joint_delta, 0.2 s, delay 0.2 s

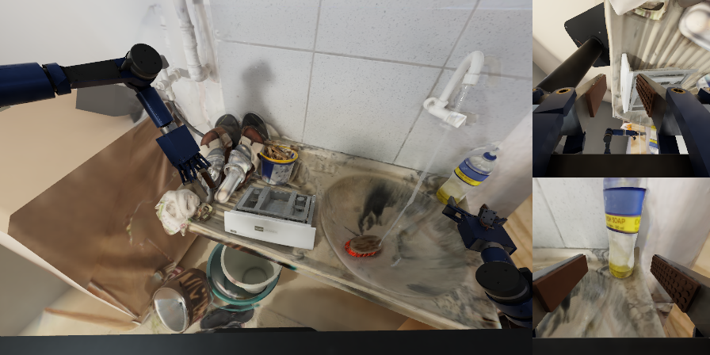R joints -62 18 -125 -35 91 140, 443 -597 85, 91 -37 -19, -38 -93 1, 74. L joints -3 56 -61 -139 82 -112, 467 161 133, -35 -43 -83, 93 -29 -24, 39. Torso joints 131. Base. Camera 21 -2 619, 71 -1 -71, -1 -100 0

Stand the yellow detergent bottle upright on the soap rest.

R523501539517459507501 L500500500500500500501 B500500500
